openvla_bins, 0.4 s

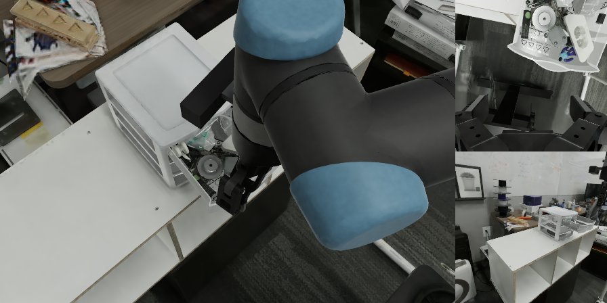R 40 34 564, -1 46 89, 60 -71 37, 85. Camera 785, 1 -45 -89

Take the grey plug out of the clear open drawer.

115 112 159 129 101 76 255
